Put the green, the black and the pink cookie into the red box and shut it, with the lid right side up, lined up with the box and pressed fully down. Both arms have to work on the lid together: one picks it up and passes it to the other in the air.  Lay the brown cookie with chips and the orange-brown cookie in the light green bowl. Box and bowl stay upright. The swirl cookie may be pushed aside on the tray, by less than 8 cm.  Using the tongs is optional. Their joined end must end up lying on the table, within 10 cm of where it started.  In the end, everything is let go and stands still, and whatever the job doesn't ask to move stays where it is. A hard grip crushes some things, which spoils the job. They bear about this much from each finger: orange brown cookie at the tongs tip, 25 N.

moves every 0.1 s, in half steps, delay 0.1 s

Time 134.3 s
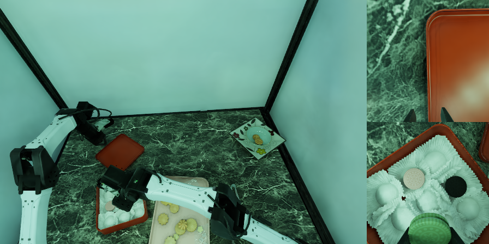C548 R441681315459591512528500596038 L390691392515597519583498445030

hold
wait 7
R498510498500500502490 L502510504
R494518498 L503518508502502500500
R488538497502500504490 L507534515504502498500
R482540497501500508490 L508542521506504498500
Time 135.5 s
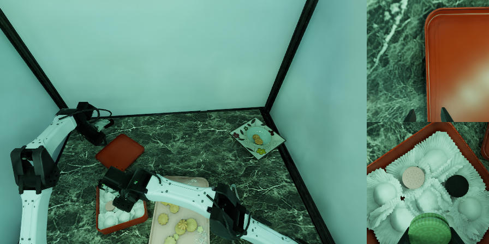C548 R441684315460591511528500596038 L390692392516597518583497445030

R478540496503500508490 L508542521504502498500
R478530500503500508490 L509546515
R476518502503500510490 L507542509
R482524505502500506490 L505530510
R488530503 L505518512
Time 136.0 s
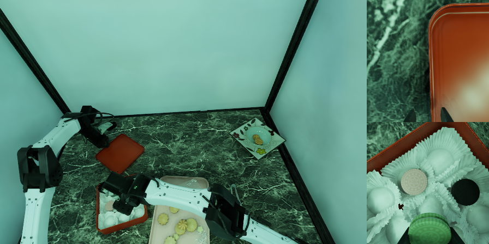C548 R439690314457590512528500596038 L390699394516597518583497444030

R492532501 L507518511
R492522501 L506520506
R490514503 L508522505
R488510503 L508522505
R488510503 L508522505
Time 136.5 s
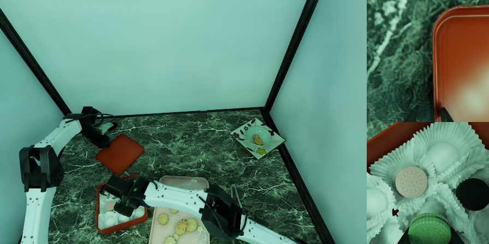C548 R438695315458590512528500596038 L390701396516597520583497444030

R490508503 L508522501
R492506501 L508522499
R494506502 L508522499
R496506502 L506522496
R496506502 L506522494
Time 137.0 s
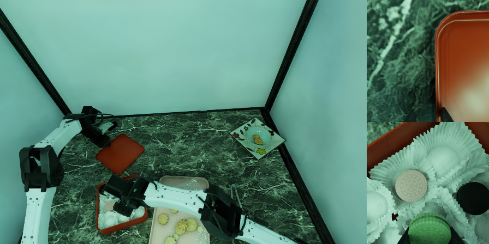C548 R437696315457589512528500596038 L390701397517596521583498444030

R498506502 L506522494
R500506500 L506522494
R502506500 L505522492
R502504500 L505522490
L503522490
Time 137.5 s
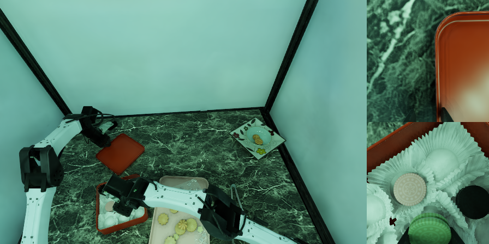C548 R436696315456589512528500596038 L390701397517596522583498444030

L503522490
L503522490
L503522490
L503522490
L503522490
L503520490
L503522490
L503522490
R502500498500500500514 L503522490496500502470
R502502498500500500513 L503522490496500502470
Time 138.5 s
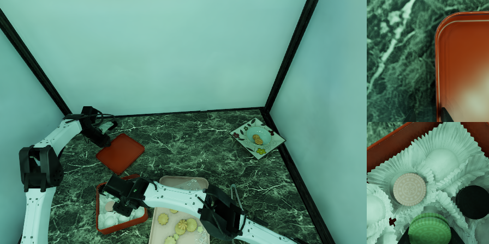C548 R436696315456589512528500596038 L391701397518596522583497444023

R502502498500500500512 L499522492496500504484
L493516489494500506500
R504498498 L493516489494498506500
R504498498 L493516489494498506500
R504498498 L493516489494498506499
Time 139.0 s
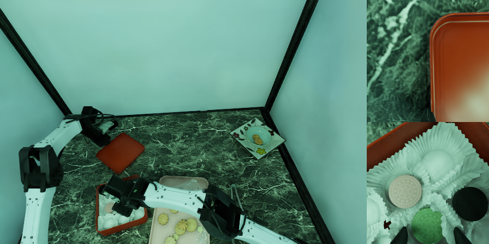C548 R436697315456589512528500596049 L392701398520595523582497443001

R504498498 L493516489494500506499
R504498498 L495516490494500506499
R504498498 L495516490494500506499
R504498498 L495516490494500504499
R504498498 L495516490494500504499
R504498498 L495516490494500504499
R504498498 L495516490494500504499
R504498500 L495516490494500504499
L495516490494500504499
L495516490494500504499
L495516490494500504499
L495516490494500504499
R500464500502500504500 L494490494498500504499
R500430500501500508500 L496464498502498504499
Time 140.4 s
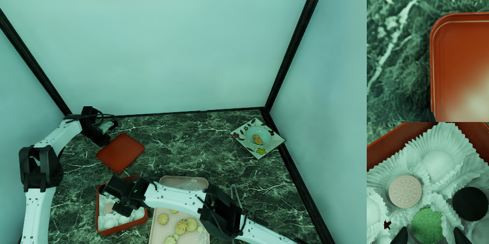C548 R436697315456589512528500596049 L392701398519595523582497443002

R502384500505500514500 L496418500512498503499
R496342502506502523500 L498370504520498504499
R485354507508502527500 L496374502520498504499
R485340509510502531500 L500332504528498500499
R483384509508500527500 L504344506528498498499
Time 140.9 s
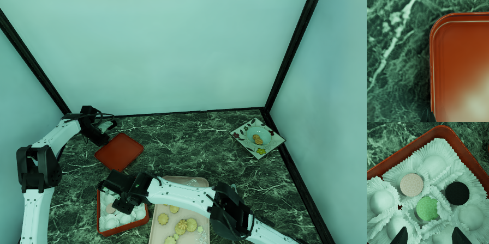C548 R440683314455588513527500596049 L390698396517596524583499444002

R493380508506500525500 L508314507535498495499
R489406507506500523500 L507338509531498494499
R501398516506502527500 L510334495533496490499
R508386523505502535500 L513330483537496489499
R500398524505502535500 L513350483533496488499
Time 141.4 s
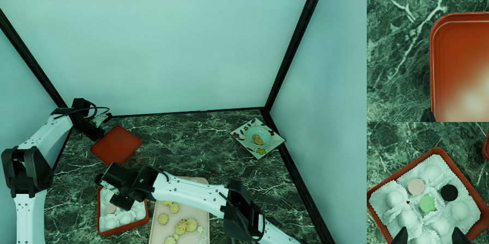C548 R443671313451586513527501596049 L390683395516594531584504445002

R491408543504502546500 L517344493543496485499
R485426565506504553500 L520348502552494482499
R496458578502504556500 L523370490554492478499
R495458590503504562500 L525370492560492475499
R489440591504502573500 L528368500568490471499
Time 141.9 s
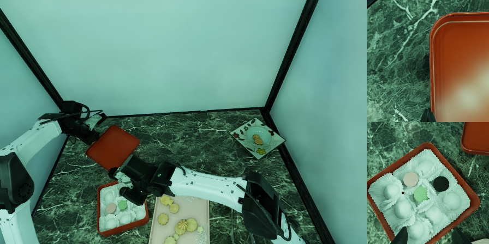C548 R452670318444582511529508595049 L391675386518590540586505450002

R483422591506502579500 L530368506575490470499
R479406589508500583500 L527370510577488470499
R481400589508502583500 L529370510577488470499
R487388587508502585500 L529368512579488468499
R493378588510502585500 L531366512579490468499
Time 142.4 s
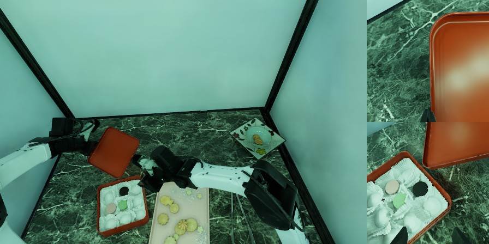C548 R459676332425566510530521593049 L393673376522576561591506460002

R497360586511502587500 L531364510579490468499
R489362563514500573500 L527368520566494477499
R493358560514500573500 L525374516564494477499
R489376537516498557500 L518380521556496482499
R501386542514498557500 L515384507558492482499
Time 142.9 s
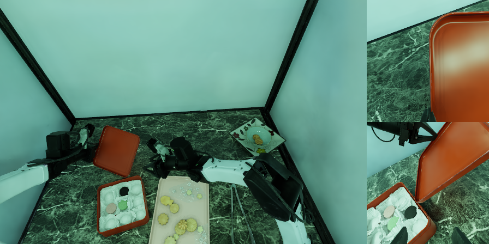C548 R462668344409540513527531591049 L396670372525557578595503468001

R508394549512500555500 L515378507560490482499
R512404549512502551500 L516378505558490482499
R511416545510502547500 L516376503562488481499
R508434533511500539500 L514378501564488479499
R502450522510500531500 L510380503558490480499
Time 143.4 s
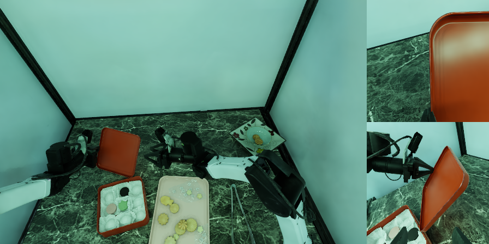C548 R464657351403520515521535591049 L398670368523544587597501474001

R501466518508500523500 L508372507558490482499
R499476516507500519500 L507368509555492484499
R497480516507500517500 L508368507555492484499
R497482516507500515500 L508372503553492484499
R499484516509502513500 L506372502551492486499
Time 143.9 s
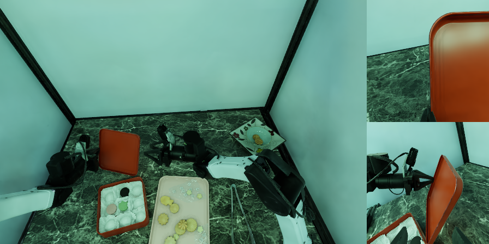C548 R464655351402514514518536591049 L399668365520531593598499479002

R499480516509502513500 L506372502551492486499
R499472512509502513500 L502378506545494487499
R498468506509500511500 L499382508541496489499
R496470504507500509500 L499390510537498491499
R496478502506500504500 L501396508535500491499
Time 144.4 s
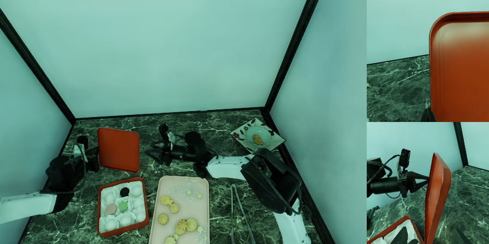C548 R464655353402510515517536592049 L400664364518522596598498482002

R496484502 L502400506533500492499
R498494500 L502404506531500492499
L502412506527500494499
L502432506520500496499
L502460506512500497499
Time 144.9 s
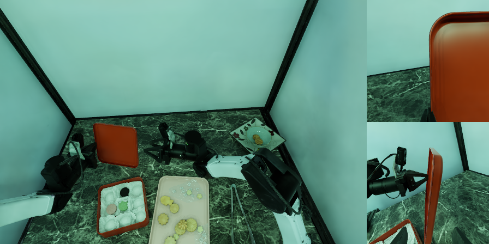C548 R464653353401508515517534592049 L400655364518511598598498482002

L501480508506500498499
L501492508
L502498506
L502504504
L502510502
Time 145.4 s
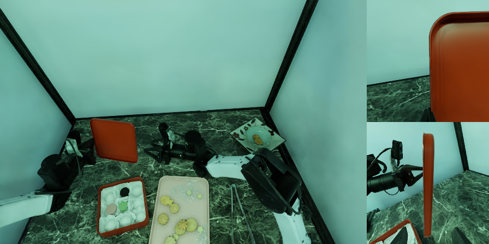C548 R464653353401508515517534592049 L400650365518506598598497482002

L500512500
L500512500
L500510500
L500508500
L500506500
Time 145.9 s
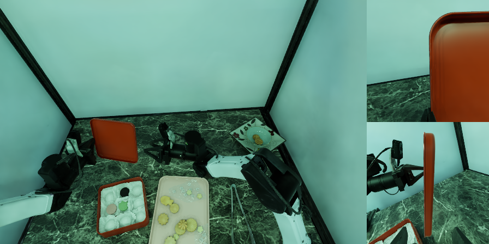C548 R464653353401508515517535592049 L400651365518506598598497482002

L500504498
L500504498
hold
R492496499 L500504500
R484494501
R466492501500500502500 L500504498
R454494502
R450508500
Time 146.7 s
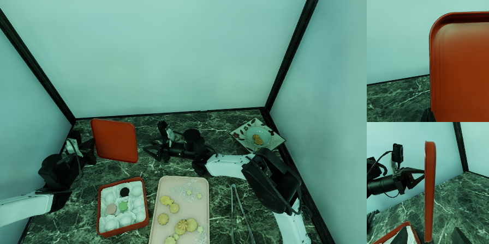C548 R462650354401507515517534593049 L400651365518506598598497482002

R454528498494498498500
R464536503492500495500
R469530506492500495500
R473524506494500496500
R474520502
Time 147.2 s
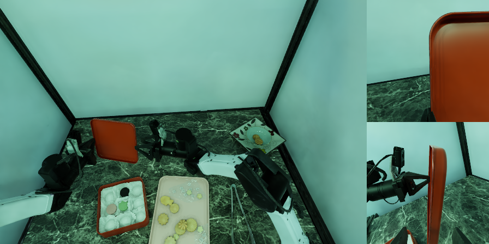C548 R455649355401506514516533593049 L400651365518507598598497482002

R478522500
R478526500494500498500
R476530500494500496500
R478526500494500498500
R482526499494500498500
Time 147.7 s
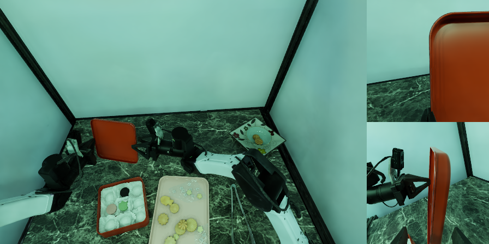C548 R452649355401506514515533593049 L400651365518507598598497482002

R488524499494500498500
R492524499
R492522499
R492522499
R492520499
R494514498
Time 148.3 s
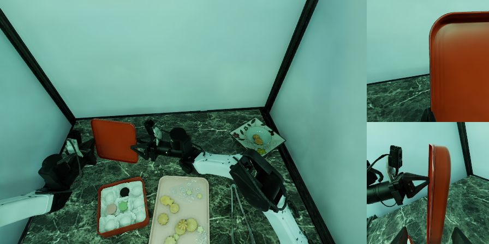C548 R451651355401507514516534593049 L400651365518507598598497482002

R498504500
R500496500
R500494500
R502496500
R502496500
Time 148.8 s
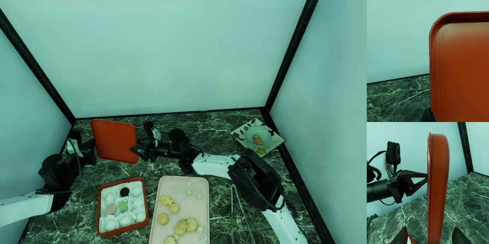C548 R450653355401508514516535592049 L400651365518507598598497482001

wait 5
R500496500502500500460
R500496500502500500460
R500496500502500500465
R500496496502498500487
R500496496502498500488
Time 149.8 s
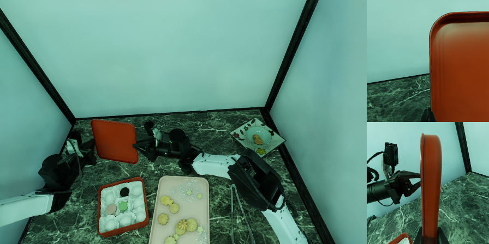C548 R450653356402508516517536592014 L400652365518507598598497482001

R500496496502498500488
R500496496
R500496496
R500496498
R500496498
R500496498
R500496498
R500498498
R500498498
hold
R500496498
R500498498
R500498498
R500498498
L500500502500500500529
R498498496 L500500500500500500529
R498496498 L500500500500500500523
R500494500
R500494500
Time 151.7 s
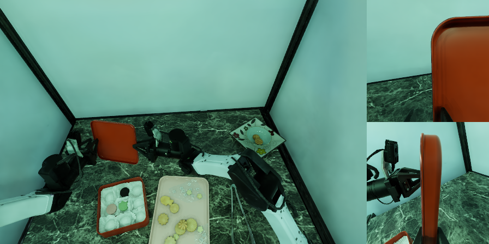C548 R450653355402509515517534592014 L400651365517507598599497483029

R500494498
R500494500 L501496492
R500494500 L497494484
R500494500 L481488464
R500494502 L464486447
R502494506 L444496440490504503470
R502494506 L430506441484504505470
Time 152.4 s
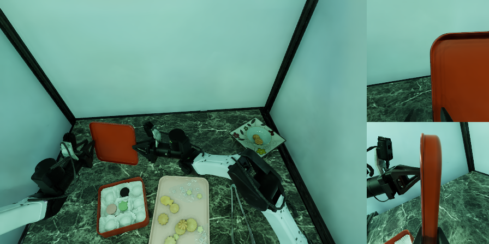C548 R450653354401509513515534593014 L398647359517504598598497483022

R502494506 L451522462480506504485
R502494504504504502490 L471548464465512507500
R502496498510502501490 L483568463451516508500
R503498488522498500490 L481574456441518512500
R504502478532494498490 L476562452441518514500
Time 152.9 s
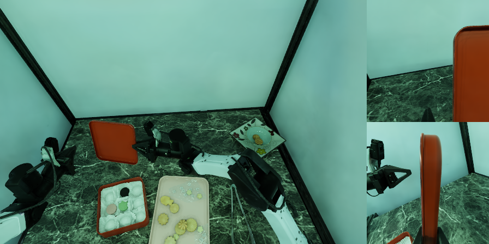C548 R450652355401507513515534593014 L387646351518514597598499482000

R504506468546490498490 L482554452439520513500
R507508462552488496490 L484562449437520513500
R507506458558484496490 L484568443433520511500
R508502454562482497490 L485566439435520511500
R508498452564482499490 L485560437437520509500
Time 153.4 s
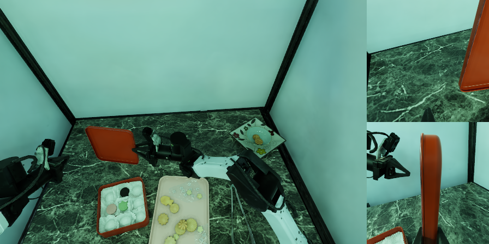C548 R451653351401505510511511599014 L382652344521543588597502475000

R508498450566482499490 L485558437439520509500
R508496448566482499490 L490552443447518506500
R508494448566480499490 L496542452456516503500
R510494451564480499490 L503530464470512498500
R510498451564482499490 L504516476480508496500
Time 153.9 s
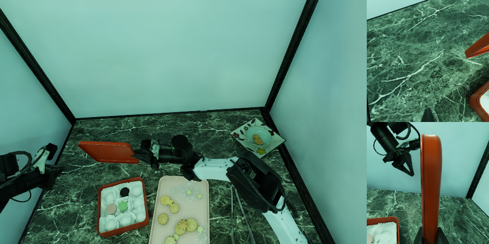C548 R451653345400503502502477597014 L378659337523567570595501468000

R510504451564482497490 L505508486488506495500
R510510451563482495490 L503502492492504495500
R510518451563482495490 L502498498494502494500
R510530453561482493490 L502496498496502494500
R510544453559482490490 L502496500496502494500
